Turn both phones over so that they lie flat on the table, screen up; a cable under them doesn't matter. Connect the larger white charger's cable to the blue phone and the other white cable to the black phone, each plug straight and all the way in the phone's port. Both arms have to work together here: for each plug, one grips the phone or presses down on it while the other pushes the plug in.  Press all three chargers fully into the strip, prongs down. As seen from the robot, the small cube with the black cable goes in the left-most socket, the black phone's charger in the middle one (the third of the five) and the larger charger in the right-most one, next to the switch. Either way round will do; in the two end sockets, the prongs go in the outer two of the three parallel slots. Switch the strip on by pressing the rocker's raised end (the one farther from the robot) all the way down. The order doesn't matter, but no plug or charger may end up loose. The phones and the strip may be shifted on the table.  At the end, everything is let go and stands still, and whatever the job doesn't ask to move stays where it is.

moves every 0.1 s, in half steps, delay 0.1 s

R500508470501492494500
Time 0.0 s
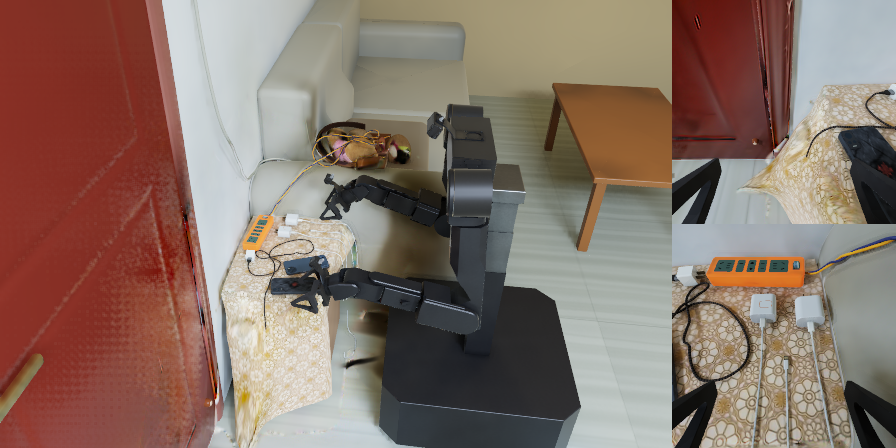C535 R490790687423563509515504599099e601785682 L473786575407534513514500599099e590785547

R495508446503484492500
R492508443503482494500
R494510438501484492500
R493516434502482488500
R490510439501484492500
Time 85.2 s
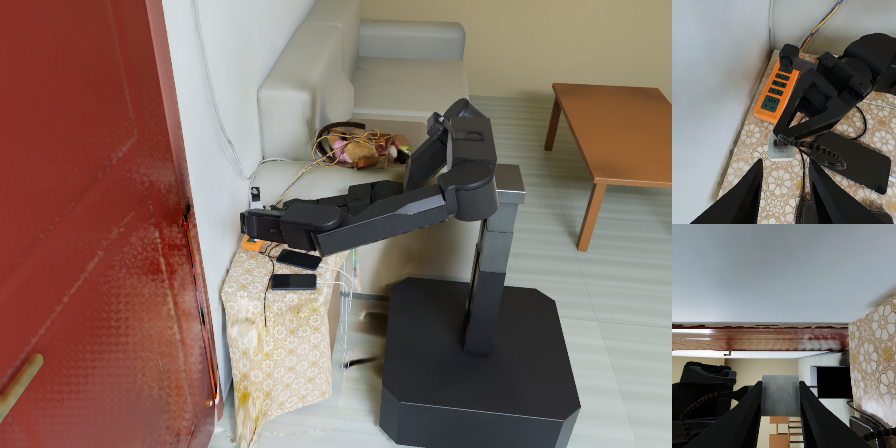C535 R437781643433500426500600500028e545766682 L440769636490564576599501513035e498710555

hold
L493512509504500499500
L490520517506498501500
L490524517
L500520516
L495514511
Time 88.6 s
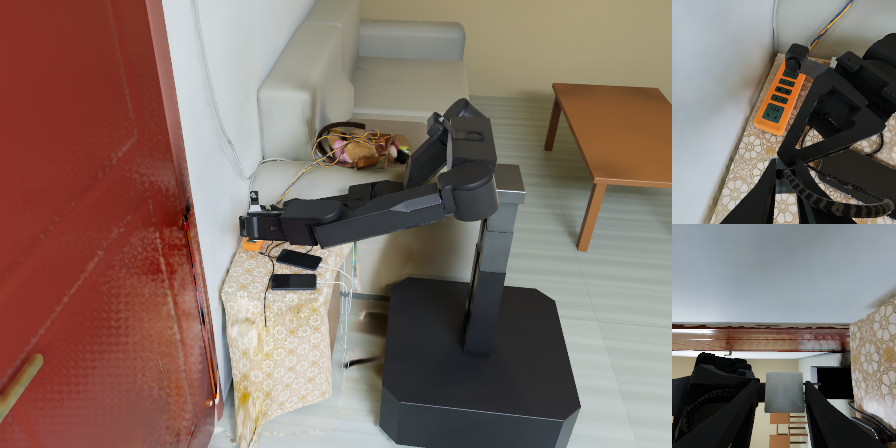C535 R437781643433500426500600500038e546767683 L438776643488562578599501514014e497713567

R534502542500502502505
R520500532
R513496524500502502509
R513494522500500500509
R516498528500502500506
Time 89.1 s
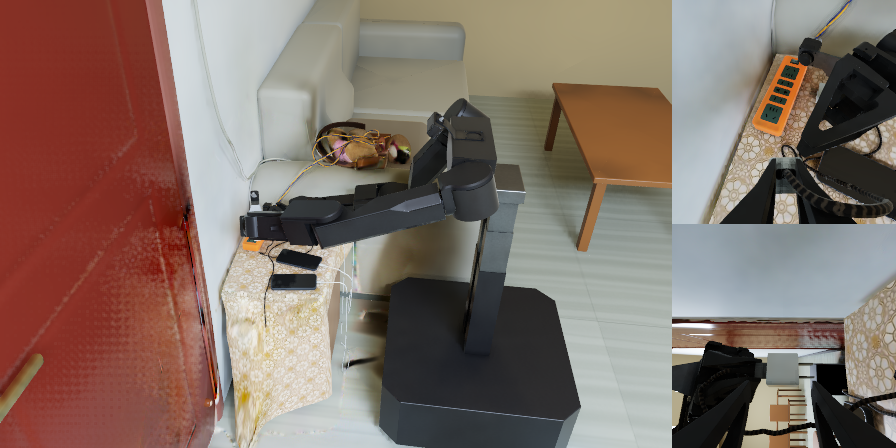C535 R442781648434499425499600500049e551770685 L438776643489561578599501513014e497713567

R516504530
R515504522
R513502520
R513500522
R511500525
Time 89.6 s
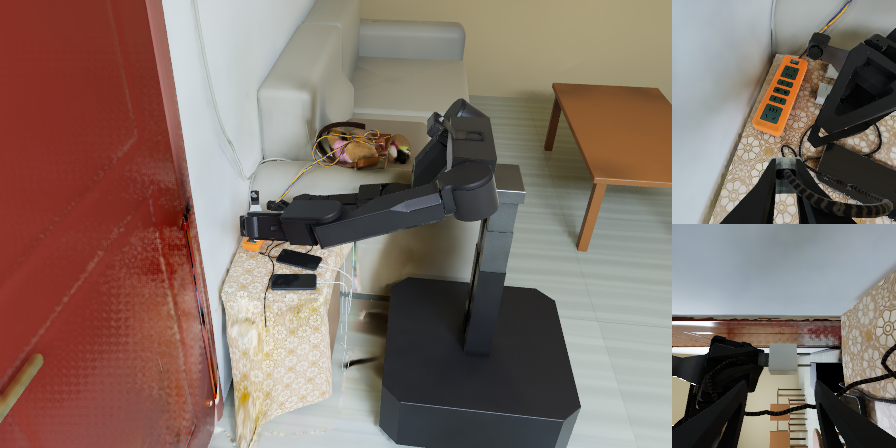C535 R445781651434499425499600500052e554772687 L438775643489561578599501513014e497713567

R509502519
R504502514
R503502510
R503502510
R503502510
R503504510
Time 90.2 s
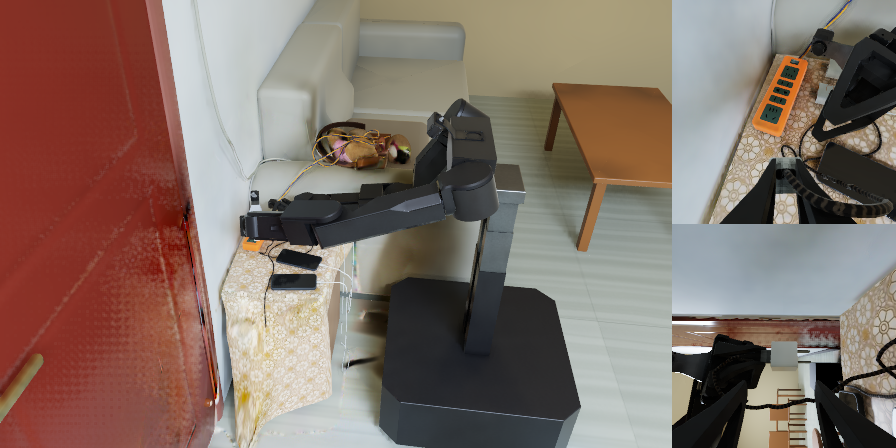C535 R446781653433499426499600500052e556772688 L438775643489561578599501513014e497713567

R503504508
R501502506
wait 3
R500500498e500500500
R501506494506500499500e502502498
R504514485514498500500e503504496
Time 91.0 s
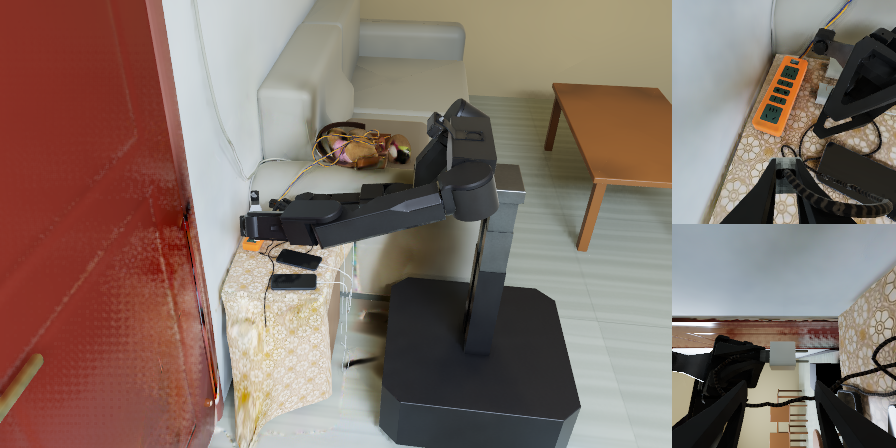C535 R446781654433500426499600500052e556772688 L438775643489561578599501513014e497713567

R509522475524496499500e505506493
R510526466528496500500e507506489
R511524458533496502500e508508487
R512526454537496503500e508508485
R514524452541494505500e510510481
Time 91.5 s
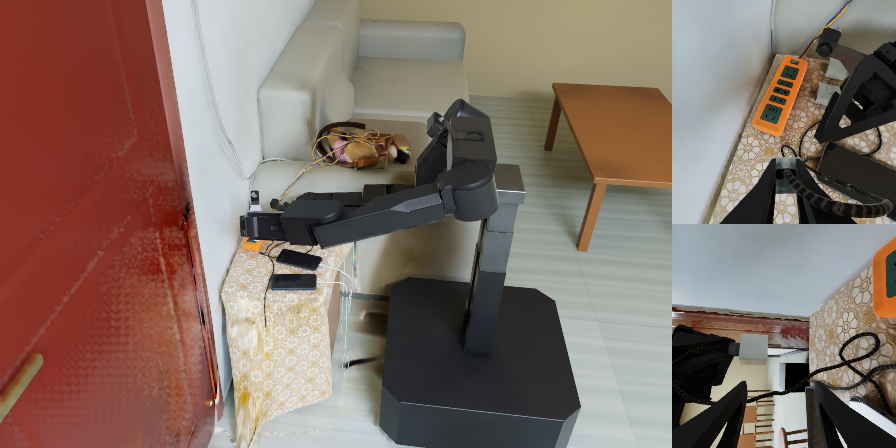C535 R448789652433521429499596529052e558774687 L438775643489561578599501513014e497713567

R513524448543494506500e509512477
R511516446544496510500e509512475
R512512450546496512500e511512474
R511504458547498516500e513512474
R507494463547500520500e513512474
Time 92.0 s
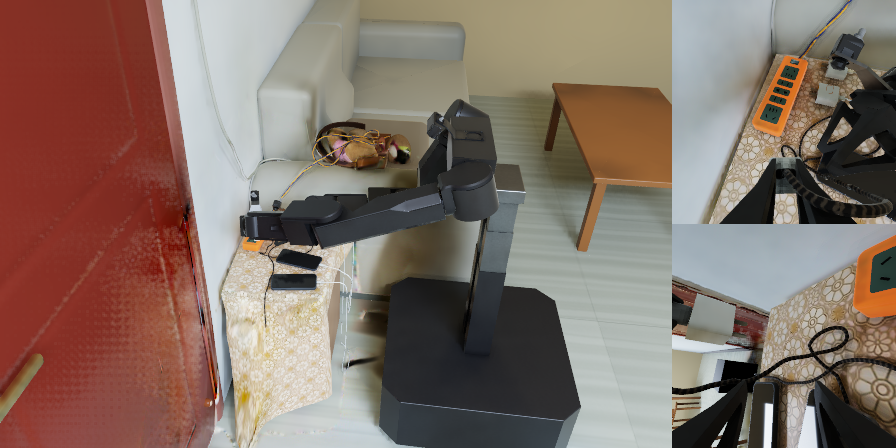C535 R450795648431543442494577564052e561776685 L438775643489561578599501513014e497713567

R507486463547500520500e513512474
R507476463543498523500e510510472
R503466465542498525500e510510472
R504460469540502525500e511510474
R504454467536502526500e511508474
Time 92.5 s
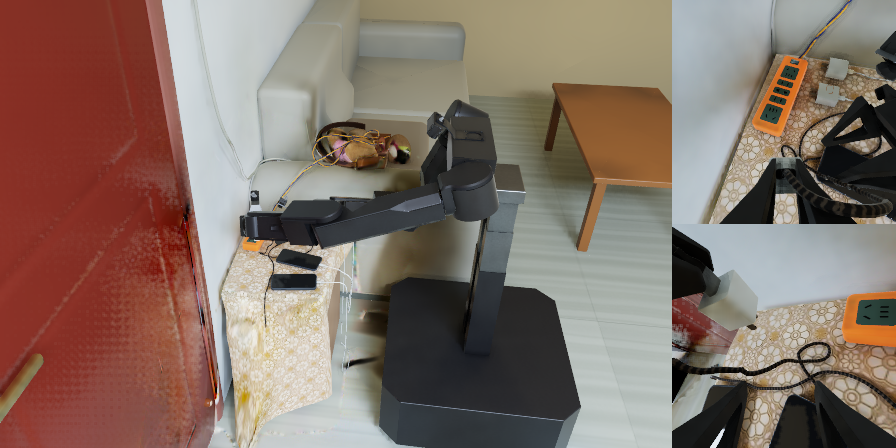C535 R451793648420550467487540591052e565778681 L438775643489561578599501513014e497713567

R507450465534500526500e511508474
R506450469529500524500e511508476
R508452469525500523500e509506479
R506454471521500521500e508506481
R508460469517498518500e506504481
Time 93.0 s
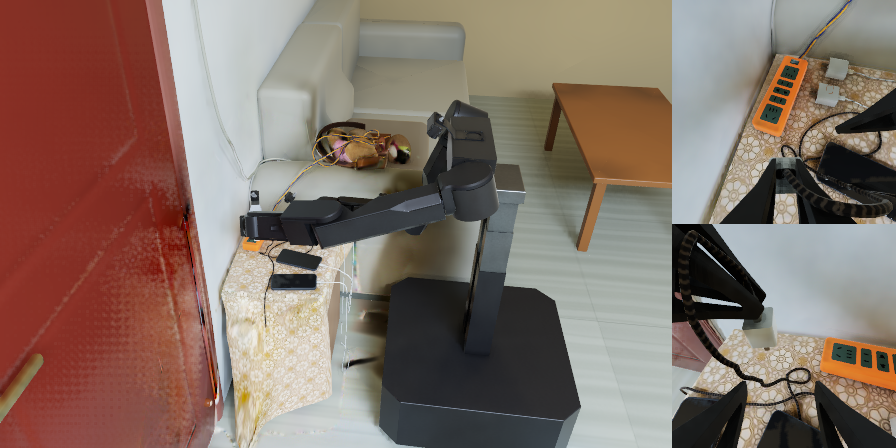C535 R452783647410541484487508599052e567780678 L438775643489561578599501513014e497713567

R506470471510498513500e504504483
R504480471505498507500e500502486
R503488473e498502486
R503492473
R501494476
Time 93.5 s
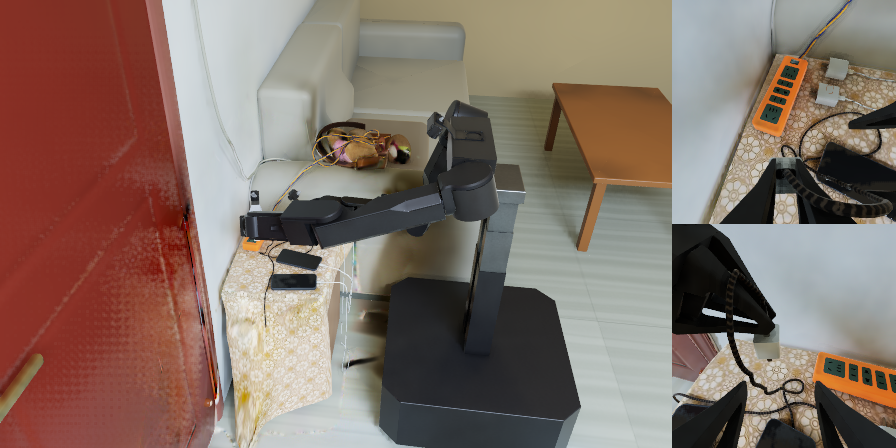C535 R453778647407535488487500599052e568781677 L438775643489561578599501513014e497713567

R501496476
R501496478
R501496476
R502498482
R501500490
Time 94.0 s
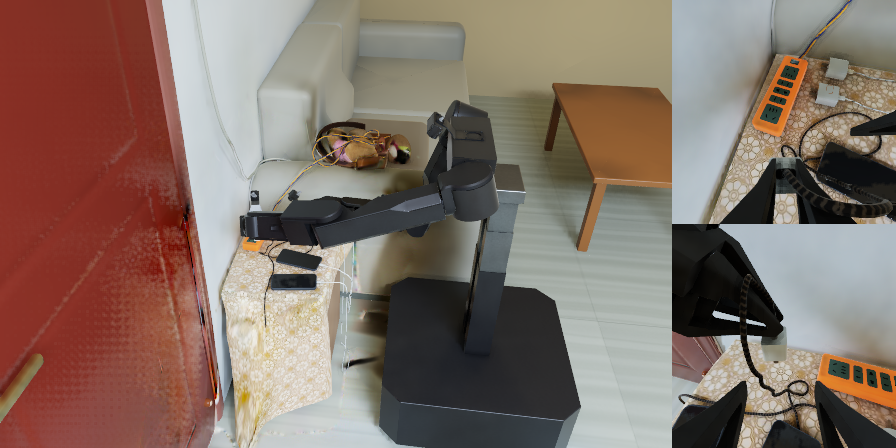C535 R453778644407535487486500599052e568781676 L438775643489561578599501513014e497713567

hold
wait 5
R484504498502500502500
R469508496504500501500
R459516495506498499500
R453506498506498501500e451478514
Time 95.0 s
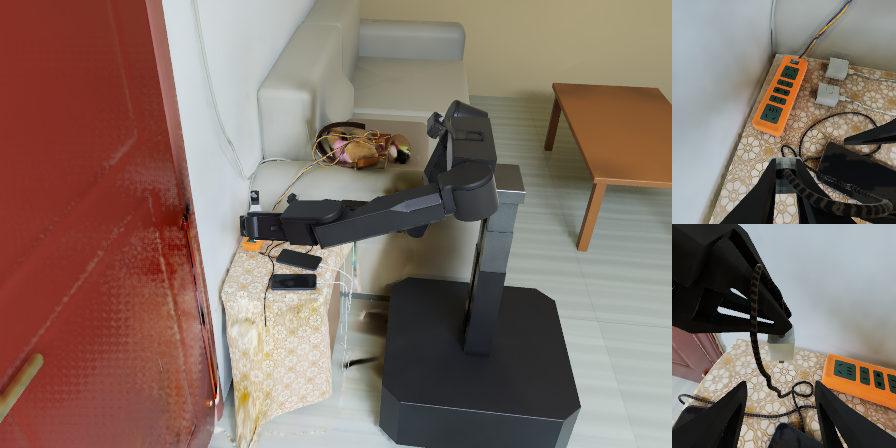C535 R451780643407534487486499599052e567780675 L438775643489561578599501513014e497713567

R466498502e462480519
R472504504
R474512514
R476510515
R477504511
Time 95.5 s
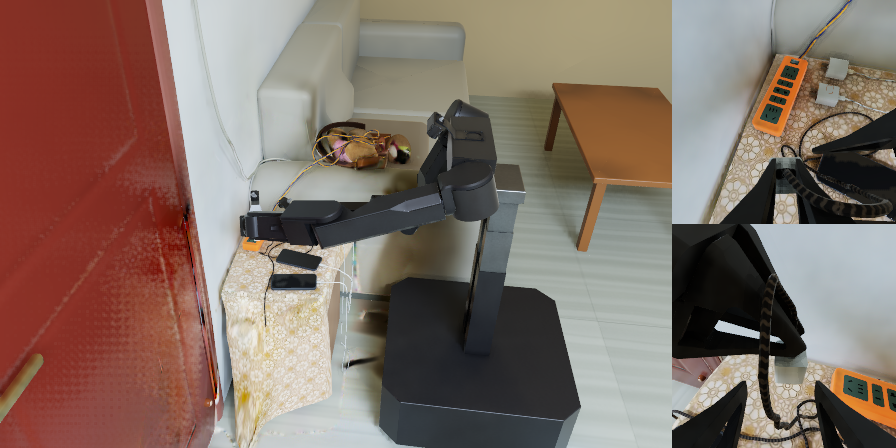C535 R445781640407534486484496599052e560777676 L438775643489561578599501513014e497713567

R477502509
R475502511e472482520
R477502509e473482522
R483498508
R485502520
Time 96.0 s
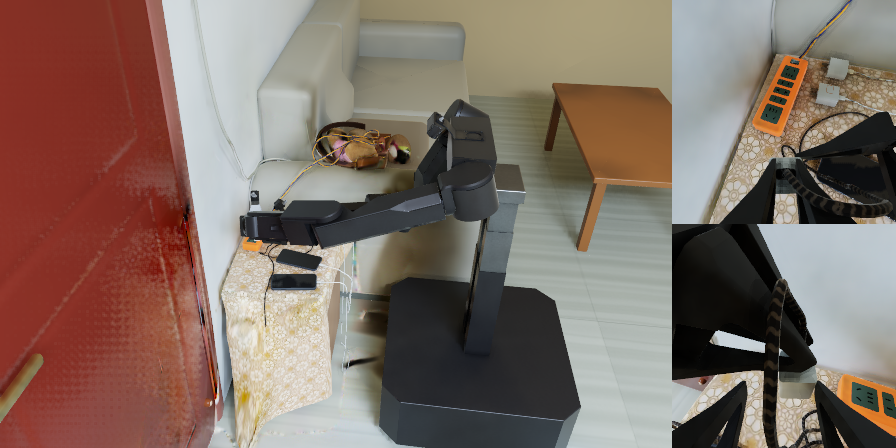C535 R441782638407534486484497599052e556775676 L438775643489562578599501514014e497713567

R483504520
R485502520
R488498518
R492498515
R492498517
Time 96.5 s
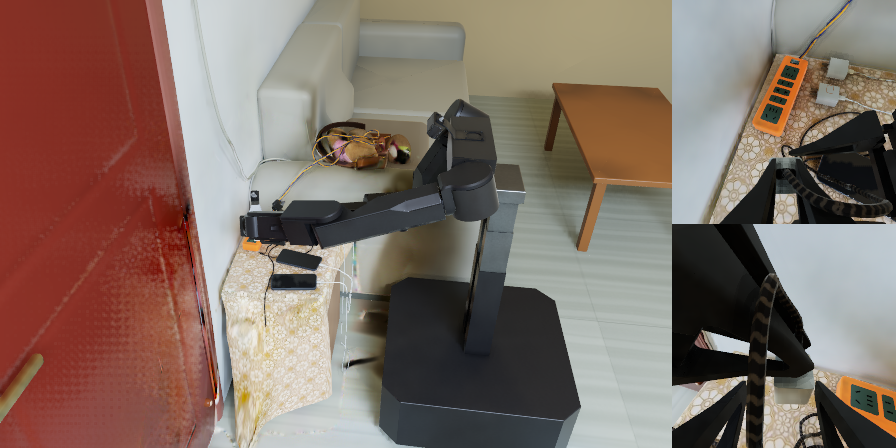C535 R440783639407534486484497599052e555774677 L438776643489562578599501514014e497713567

R492496515
R494496515
R495498511
R499502506
hold
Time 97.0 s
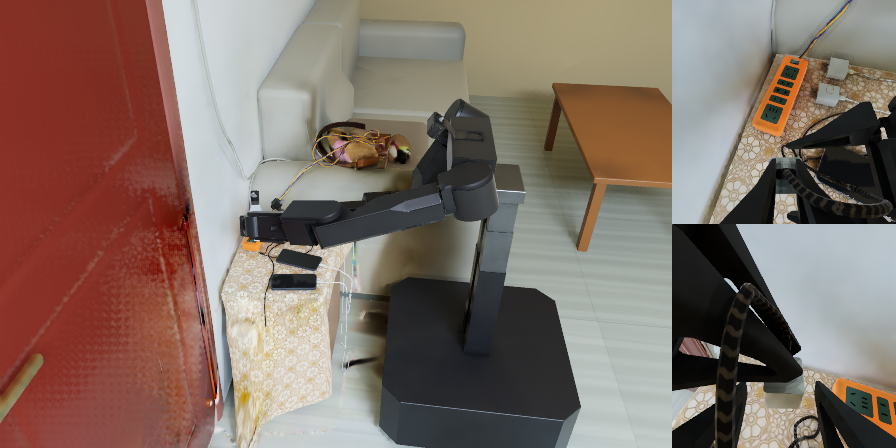C535 R439783641407534487485496599052e554774678 L438776643489562578599501514014e497713567

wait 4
R500496500
R500494500
R500492500
R500492500
R500494500500500502460
R500494500500500502460
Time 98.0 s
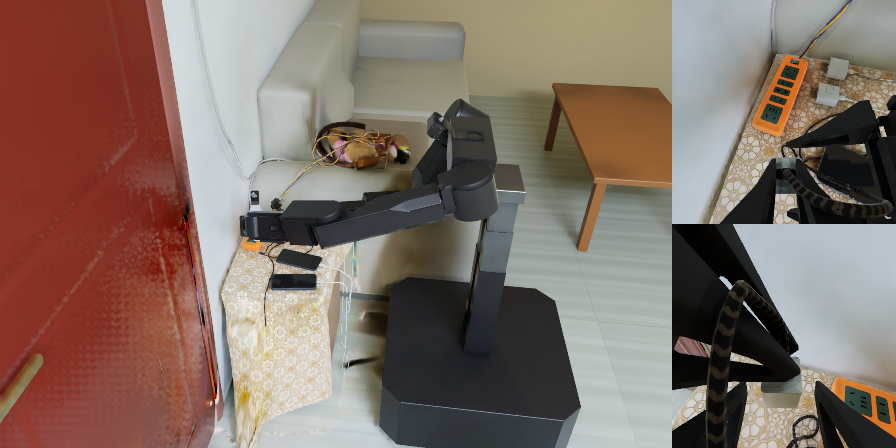C535 R439783641407534487485496599046e554774678 L438776643489562578599501514014e497713567

R500496500500500500474
R500496500500500500487
R500494500500500502487
R500494498500500502487
R500496500 L500500500500500500514
R500496498e495496507 L500500500500500500513
R500496498 L500500500500500500512
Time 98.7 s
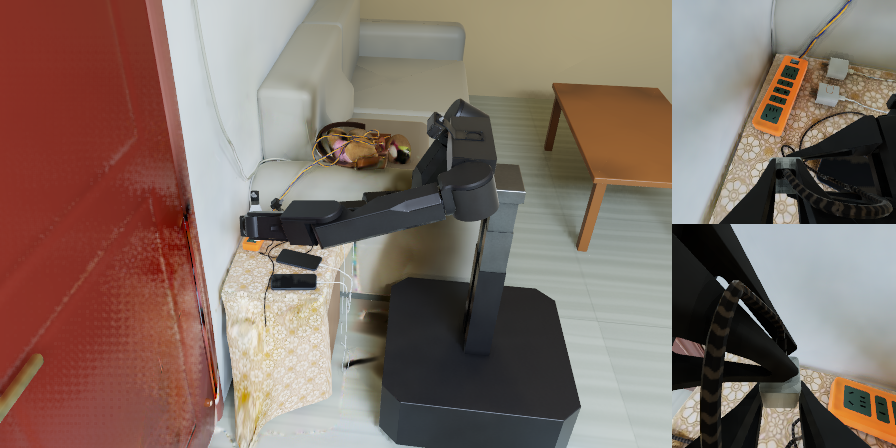C535 R439783641407534487485496599027e554774678 L438776643489562578599501513020e497713567

R499498496
hold
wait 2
L504486481
L507472461
R495512523498512498490 L520466437
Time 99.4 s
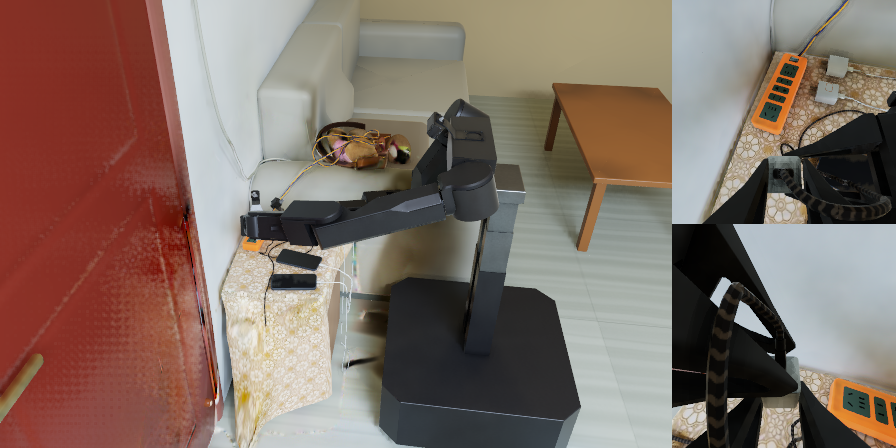C535 R439782641407534487485496599026e554773679 L439775642489563577599501513026e498713564

R490526548496526499490 L524472422
R491528538498520498490 L526480454
R493536535497520494490e493498495 L534486465
R491534540496524497490e491496491 L543488460
R490530530497518496490 L542492452
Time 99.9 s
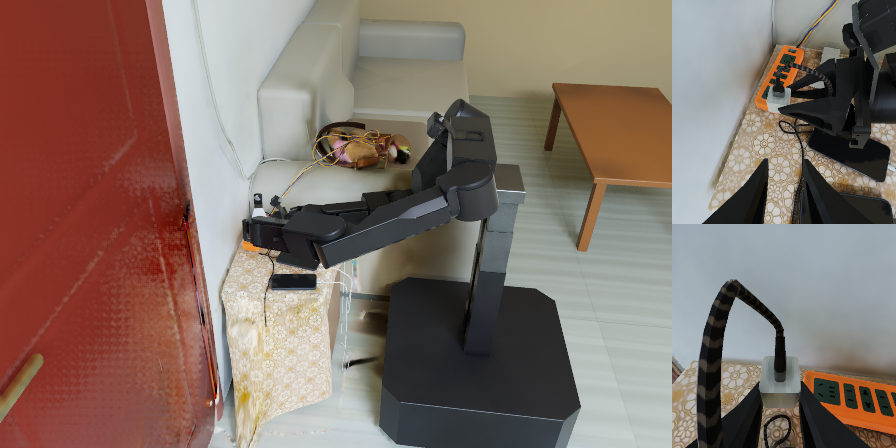C535 R437785652406533504503497600026e554773678 L444769629488562577599502514026e500712545

R492536531497520496490 L533502433
R490536534496522497490 L539502444
R490536534495520495490 L544498454e530516436
R488530534496512497490 L526502470e521516461
R488528530497506496490e483488512 L513504490
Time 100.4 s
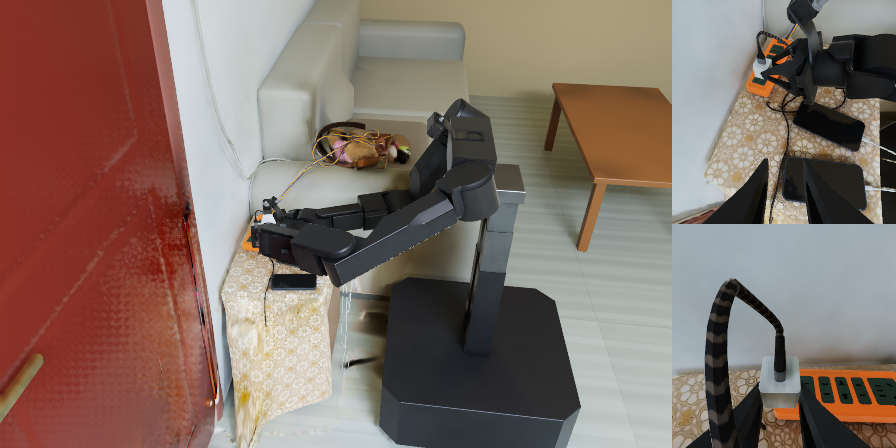C535 R434790661407533518519499598026e551772676 L451767616488562578599501514026e505711529

R490528530497504496490e484486518 L506506501
R493520521 L506508499
R497524527 L504508499
R497526523 L504508497
R495522523 L504508497
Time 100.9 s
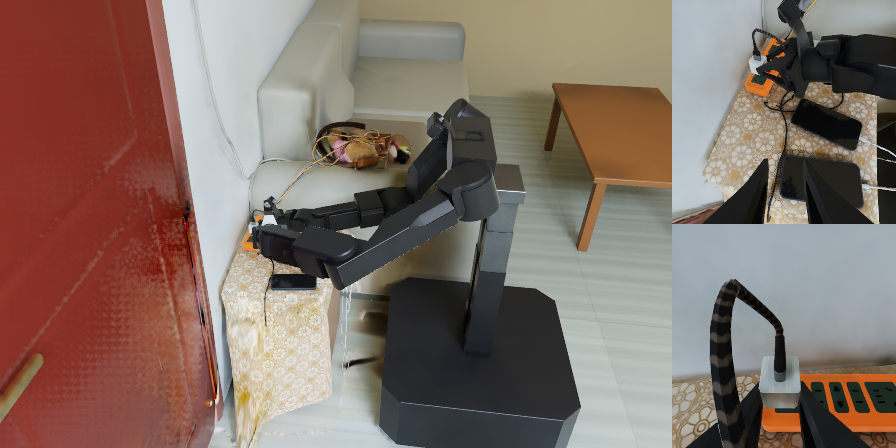C535 R431792664407533519520500598026e548770678 L451767616488561578599501514026e506712528

R495520527 L504506497
R495518527
R496520529
R497518527499504496490
R501516524499504496490
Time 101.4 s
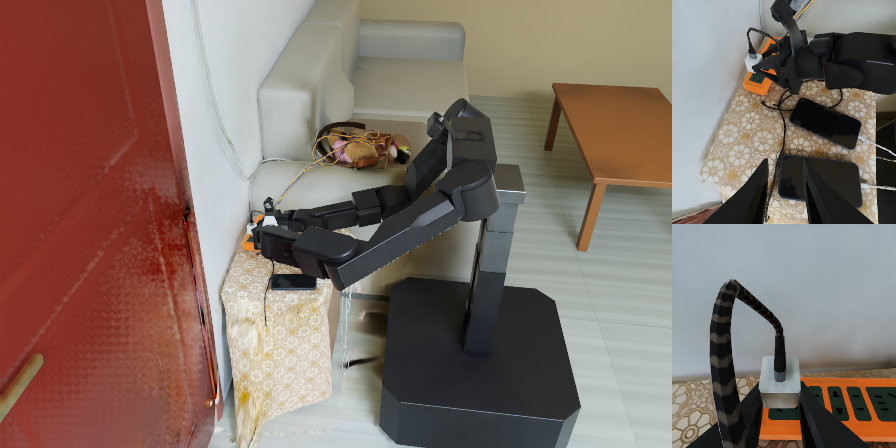C535 R430794666407533518519500598026e547768679 L452768616489562578599501513026e506713528

R502514518e496494513
R502512516e498496512
R502508514
R503510508
R503510508
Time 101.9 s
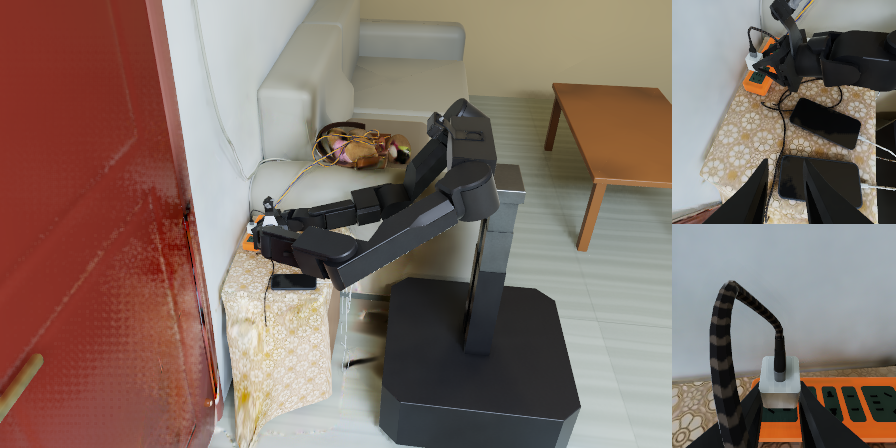C535 R429795668408534519520501598026e546768680 L452768616489562578599501513026e506713528

R503508506
R503506506
R503504504
R501504504
R502504502
